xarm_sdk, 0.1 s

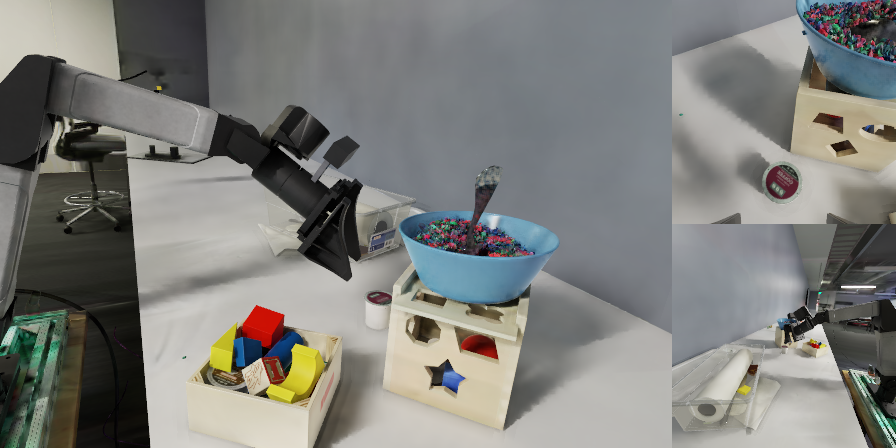R 500 -97 96, 65 -52 -55, -62 -79 1, 74. Camera 213 -621 361, 42 85 -32, 90 -43 5
arm.set_servo_cartesian([500.1, -97.0, 96.1, 178.6, -56.5, -37.1])
arm.set_gripper_position(850)

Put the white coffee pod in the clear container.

arm.set_servo_cartesian([504.7, -99.9, 90.4, 179.0, -56.6, -37.1])
